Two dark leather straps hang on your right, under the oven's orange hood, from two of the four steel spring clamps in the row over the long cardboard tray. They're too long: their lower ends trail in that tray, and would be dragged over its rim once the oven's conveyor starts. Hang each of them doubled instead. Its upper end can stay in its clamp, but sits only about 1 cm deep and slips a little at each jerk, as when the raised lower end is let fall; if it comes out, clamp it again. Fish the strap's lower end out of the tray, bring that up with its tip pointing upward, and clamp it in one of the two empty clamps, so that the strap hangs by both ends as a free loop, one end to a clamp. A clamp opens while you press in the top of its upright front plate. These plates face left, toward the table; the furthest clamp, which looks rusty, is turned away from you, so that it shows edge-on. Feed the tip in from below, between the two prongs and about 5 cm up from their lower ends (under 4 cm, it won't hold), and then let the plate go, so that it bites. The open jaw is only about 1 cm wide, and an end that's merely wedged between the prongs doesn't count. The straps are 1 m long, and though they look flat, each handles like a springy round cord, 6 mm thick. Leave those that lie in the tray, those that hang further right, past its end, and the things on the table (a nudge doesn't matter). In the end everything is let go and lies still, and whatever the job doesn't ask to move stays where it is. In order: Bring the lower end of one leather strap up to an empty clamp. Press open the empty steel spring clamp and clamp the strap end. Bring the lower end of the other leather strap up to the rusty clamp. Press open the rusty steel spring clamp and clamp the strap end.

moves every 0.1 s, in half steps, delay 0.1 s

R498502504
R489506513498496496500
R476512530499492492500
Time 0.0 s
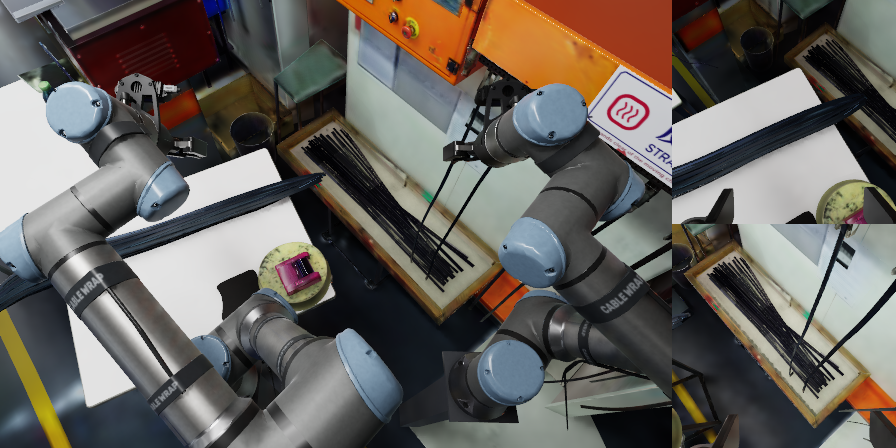C562 R571667378502589546600498499088 L422667380501587549600500498088

R459522549497486488500
R443534572495480482500
R427548595494474478500
R414568614492470471500
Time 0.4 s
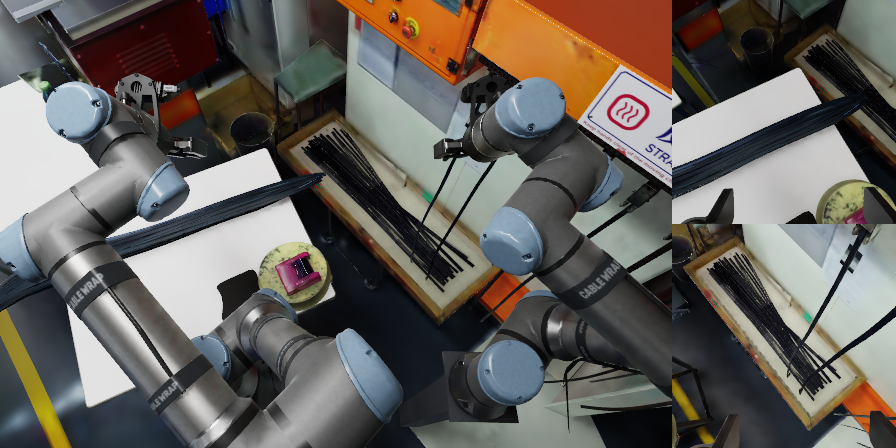C562 R567670383504589545600493504088 L422667380501587549600500498088

R405590634490464467500
R398616649486460463500
R395644663485454461500
R396676673483450459500
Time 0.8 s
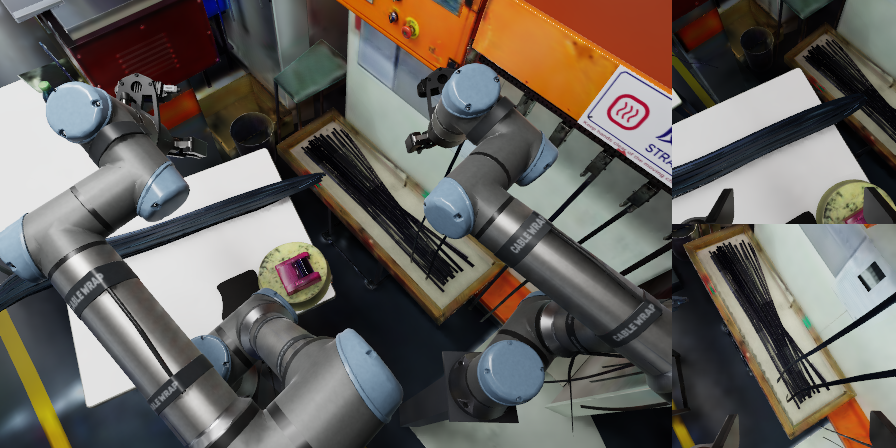C562 R554682401511590542595479521088 L422667380501587549600500498088

R423644635486462469500
R428668637484458467500
R434696640480456467500
R450662611484464473500
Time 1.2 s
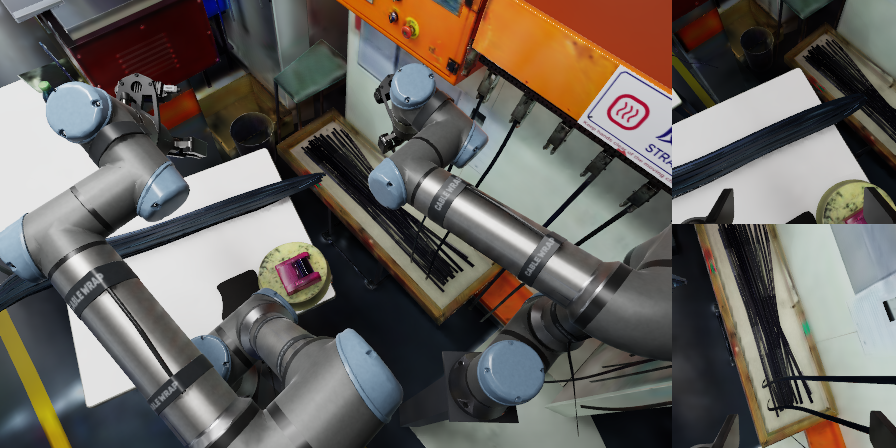C562 R545699416516591539587468538088 L422667380501587549600500498088

R454698617480460469500
R462734620478456466500
R472694594482464473500
R481734597478458470500
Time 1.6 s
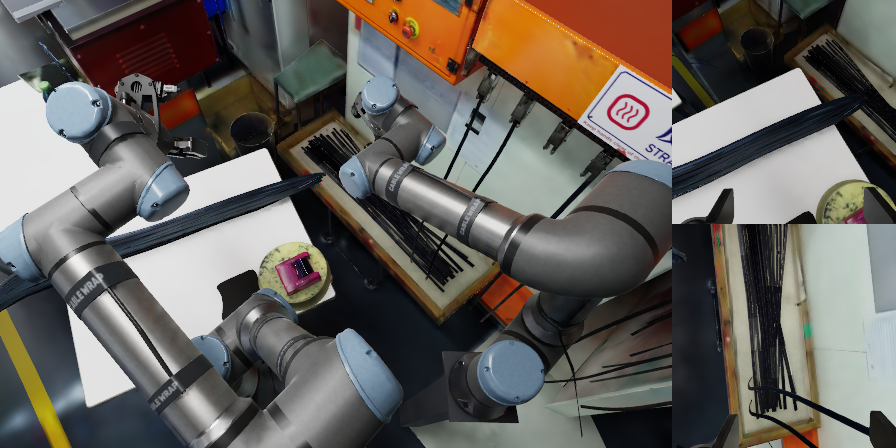C562 R539723431522591534574462555088 L422667380501587549600500498088

R494766594474454468500
R499718572480464477500
R511754567476458474500
R524782558474456472500
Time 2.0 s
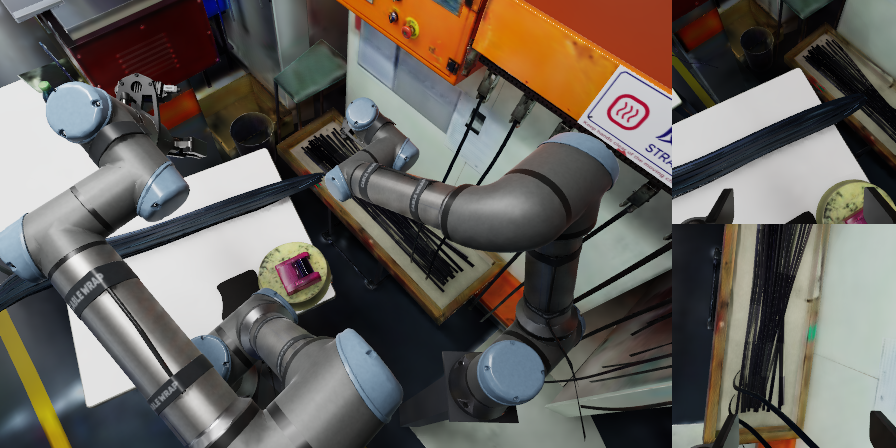C562 R537751442528591530559459570088 L422667380501587549600500498088

R523728542477464478500
R538760533476460476500
R553778520472458476500
R545724511477466480500
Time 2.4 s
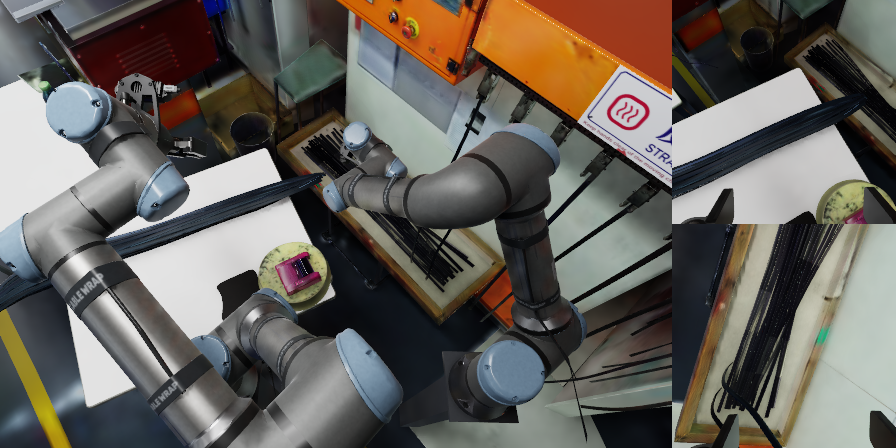C562 R540781448532591525542462583088 L422667380501587549600500498088

R558744498475464480500
R569754485473462480500
R557700484479470485500
R566712472477470482500
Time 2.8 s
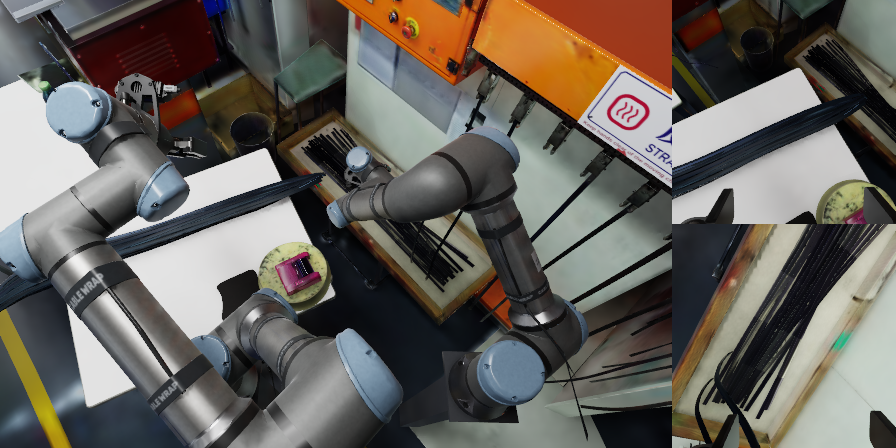C562 R547811448537591521525469592088 L422667380501587549600500498088

R573712463477470484500
R579718453475468484500
R582710447475470484500
R578686447477472486500
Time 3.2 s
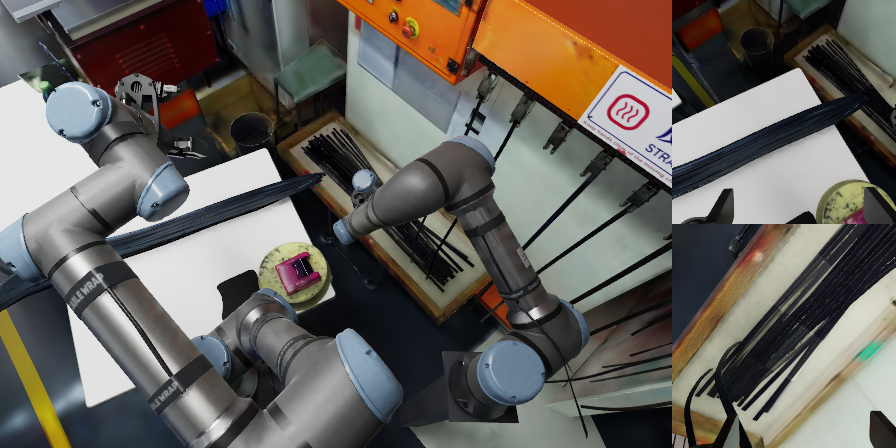C562 R555837444540590517511477597088 L422667380501587549600500498088

R565652452481478489500
R549610463486484493500
R532570476492490495500
R519540485496494498500
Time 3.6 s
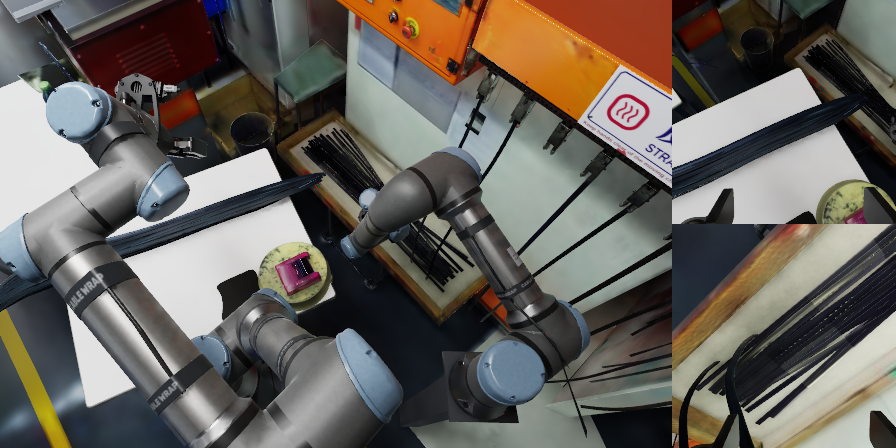C562 R563856438543589514500485599088 L422667380501587549600500498088

R511520493
R504510498
R502506498
hold
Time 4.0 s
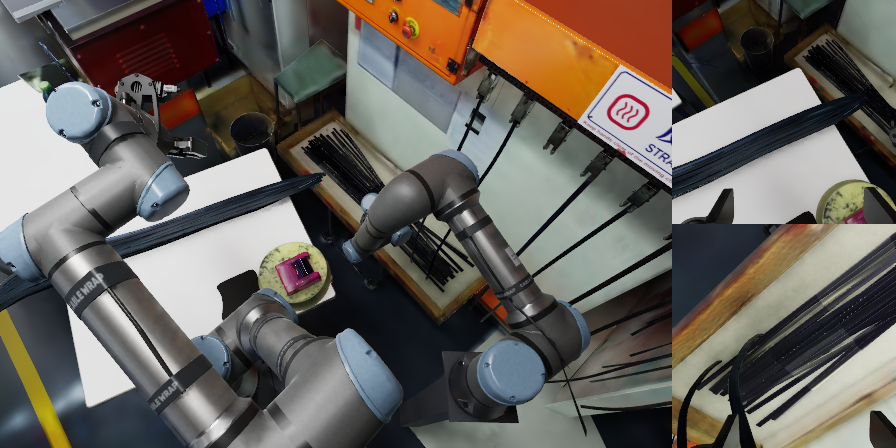C562 R565859437543589513498486599088 L422667380501587549600500498088

hold
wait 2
R500504500500496500500
R498516496500488498500
R497536490502476496500
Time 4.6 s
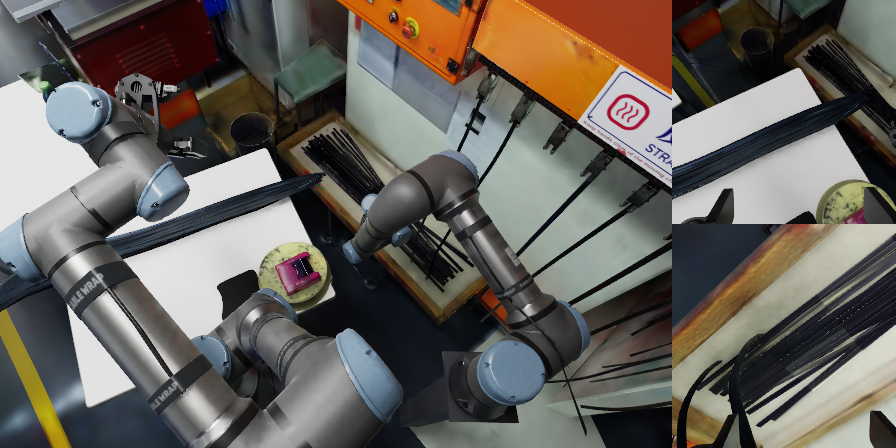C562 R565860437543589514498486599088 L422667380501587549600500498088

R495558480503460492500
R498578468503446486500
R501590456505434482500
R508594444506424476500
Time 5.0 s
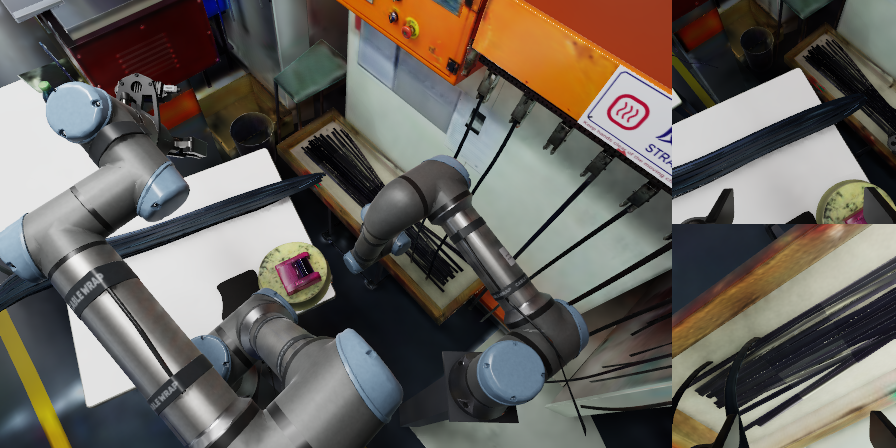C562 R565866435543588521483485597088 L422667380501587549600500498088

R514592435506418472500
R521584425506416468500
R530570420508418466500
R536556416508422464500
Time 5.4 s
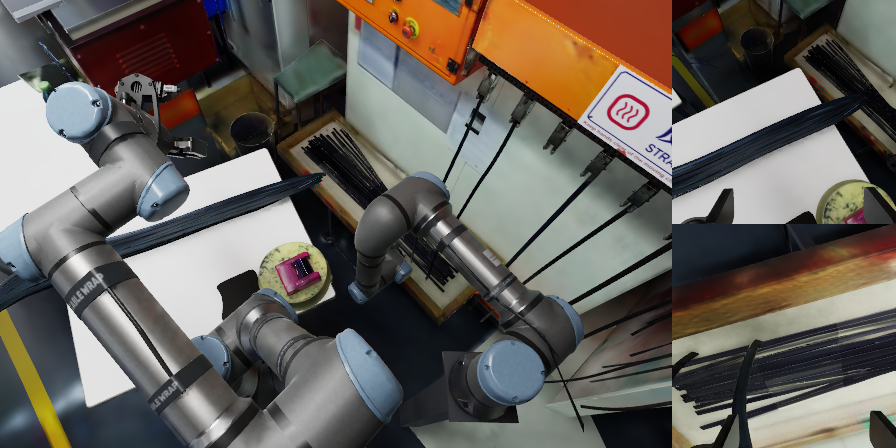C562 R566878428543582538451486586088 L422667380501587549600500497088

R542540419508430464500
R543526425508438466500
R538516436506450472500
R531508452503464478500
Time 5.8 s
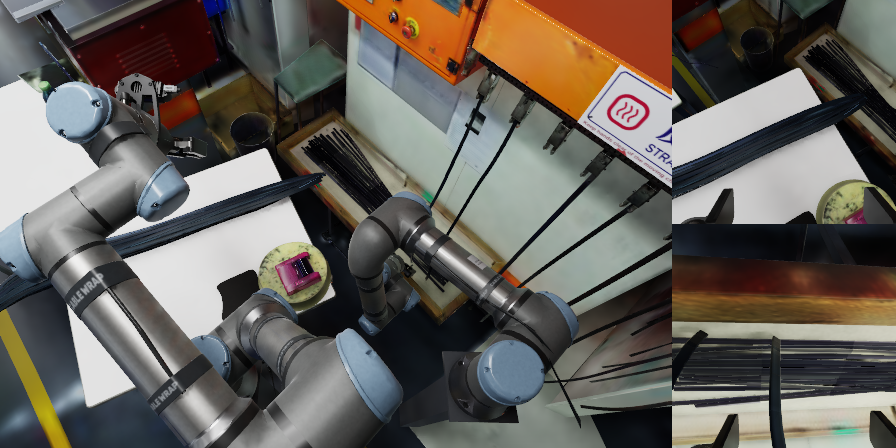C562 R571884417540574555424494564088 L422667380501587549600500497088

R520502469503478486500
R511500481501488492500
R507500490500494496500
R502500494
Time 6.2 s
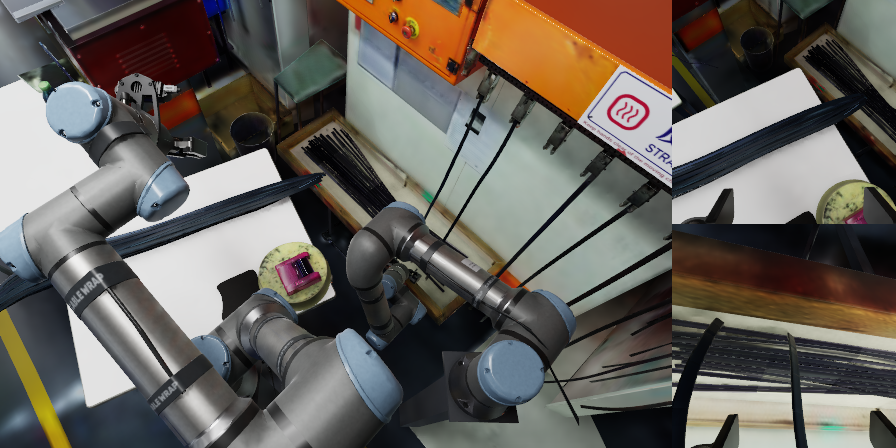C562 R573884414539571559418497557088 L422667380501587549600500497088

hold
hold
hold
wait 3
R504510506504500498460
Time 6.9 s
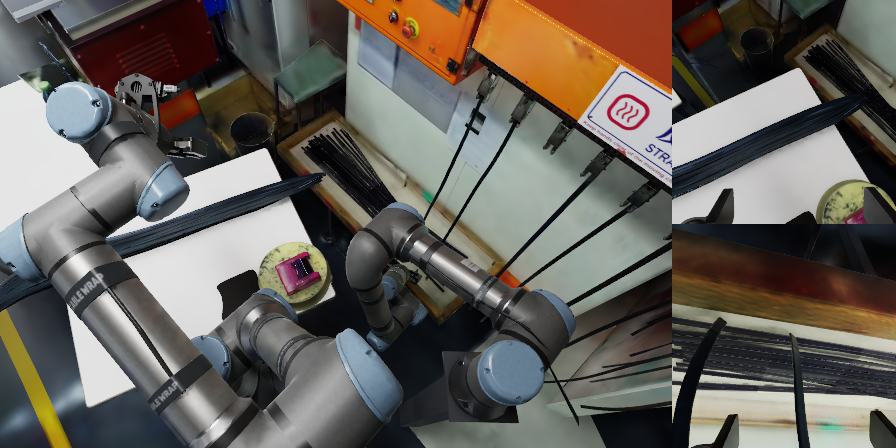C562 R574884413538571559417498556088 L422667380501587549600500497088

R507520511506498494460
R507526515509498493460
R509532517511498491490
R511536519513498491465
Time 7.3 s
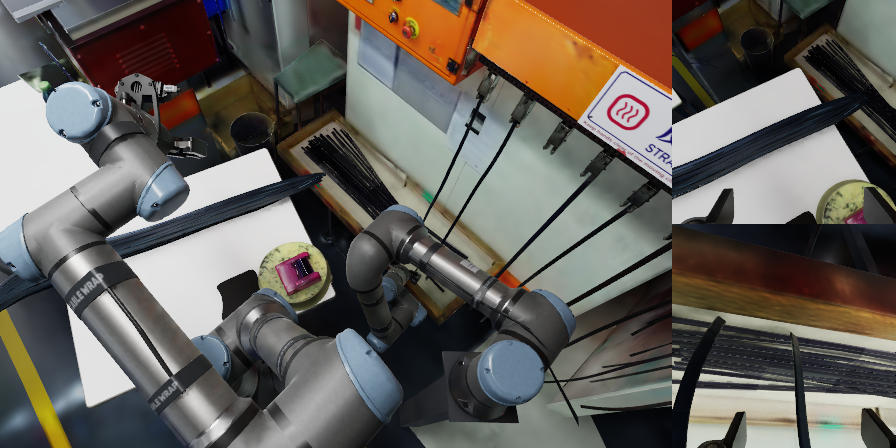C562 R574886414539569561417498556072 L422667380501587549600500497088

R511534517513498491480
R513536519513498491494
R513538519513498491500
R511536517511498491500
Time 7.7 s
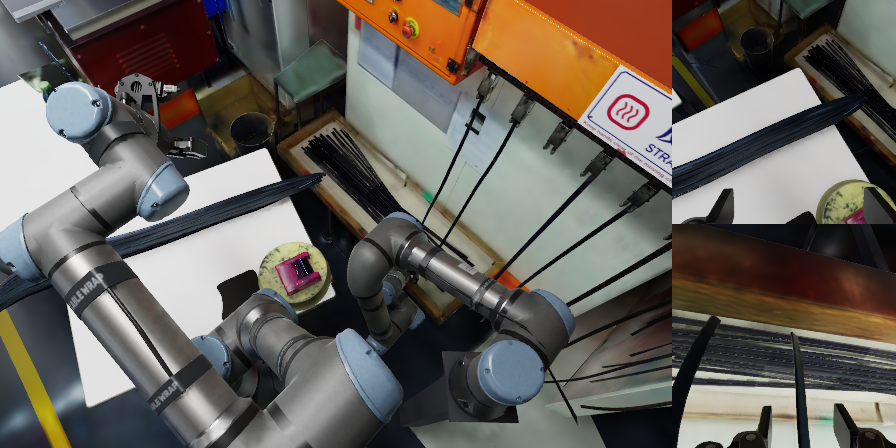C562 R576890416542564564417499555045 L422667380501587549600500497088

R511538517513498491500
R511538519513498491500
R511536517511500491500
R513532519511500493500
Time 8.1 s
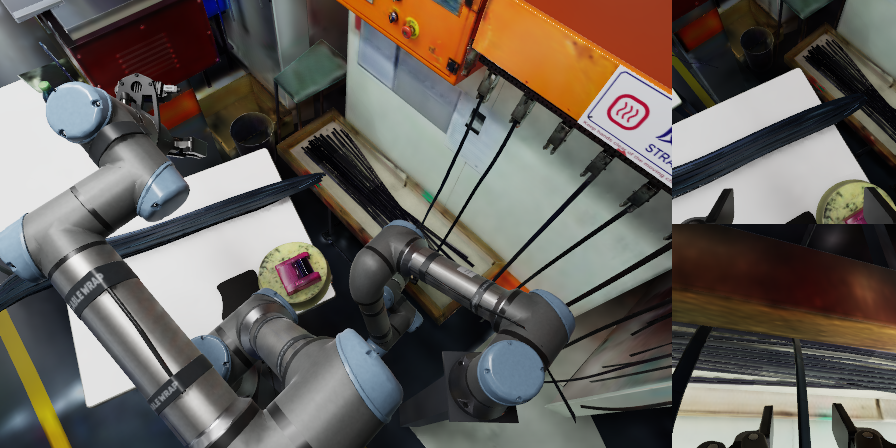C562 R577895418543559568416499554044 L422667380501587549600500497088

R513530519508500495500
R513526519506500494500
R513524519
R513520519
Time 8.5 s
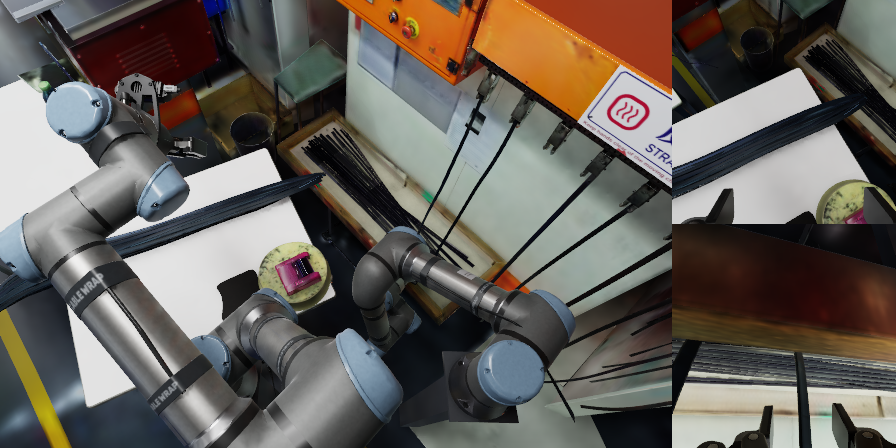C562 R578899420545555570416500554044 L422667380501587549600500497088

R513518519
R513514517
R511512517
R509512515
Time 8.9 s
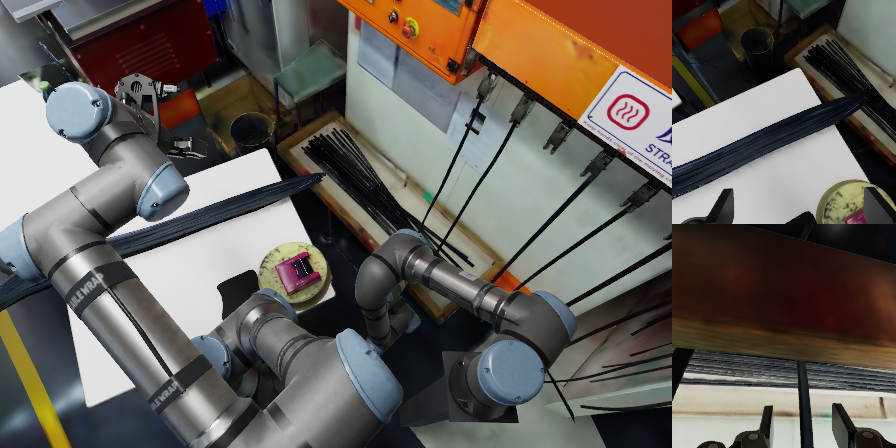C562 R580901422546554571416500554044 L422667380501587549600500497088

R509510515
R507510513
R505506508500500500460 L500500500500500500460
R504504506500500500460 L500500500500500500460
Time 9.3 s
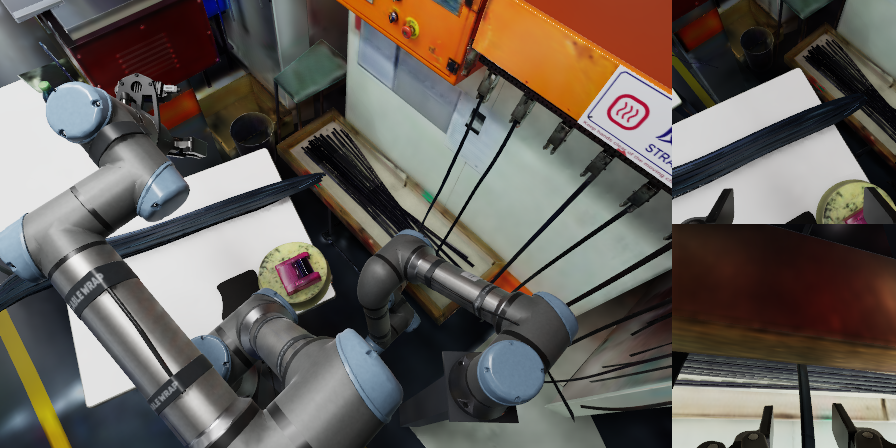C562 R581902424546554571416500554044 L422667380501587549600500497088

R502502504500500500460 L500500500500500500460
hold
R500502502500500500466 L500500500500500500460
R500502502500500500480 L500500500500500500460
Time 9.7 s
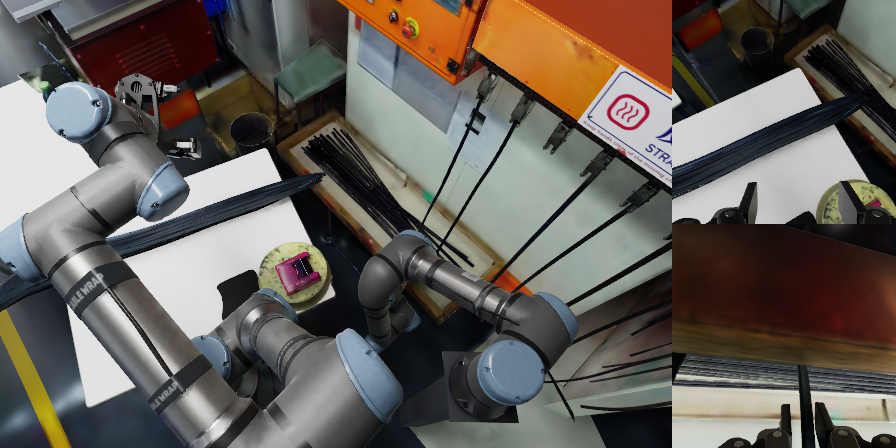C562 R581902424546554571416500554013 L422667380501587549600500497053

R500502500500500500494 L500500500500500500460
R500500500500500500495 L500500500500500500460
R500500500500500500495 L500500500500500500464
L500500500500500500478
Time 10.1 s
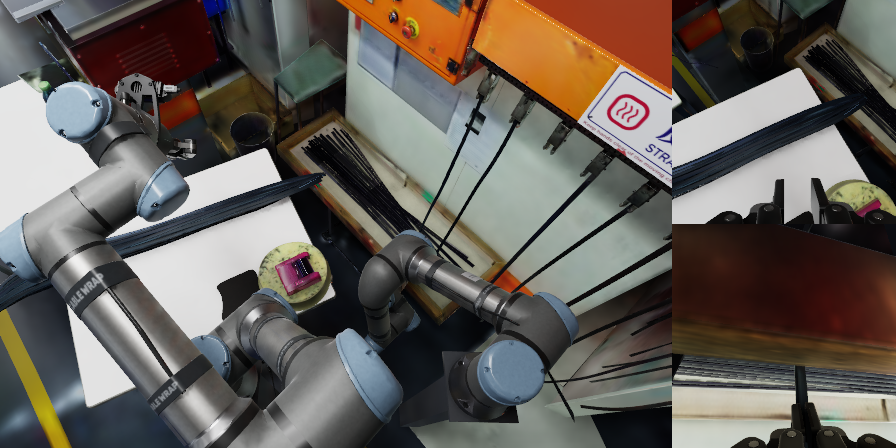C562 R581902425546554571416500554006 L422667380501587549600500497016

L500500500500500500490
L500500500500500500493
hold
hold
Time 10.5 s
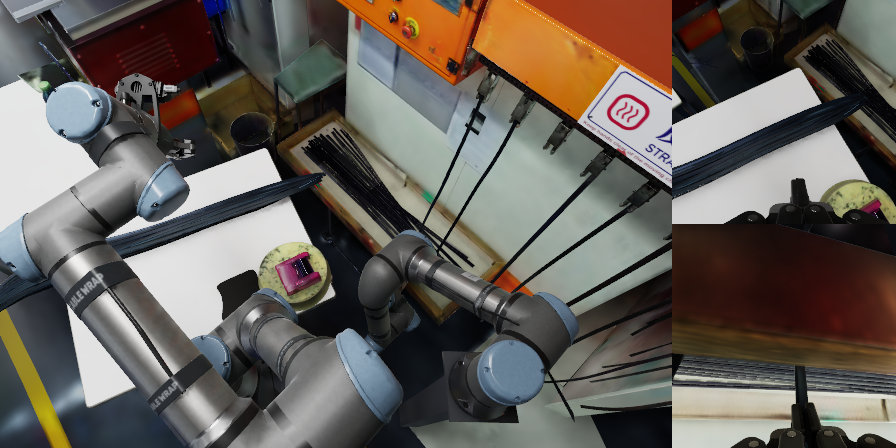C562 R581902425546554571416500554006 L422667380501587549600500497000

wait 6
R500498500
R500494500
R498492500
R498490500
R496488502
R496488502
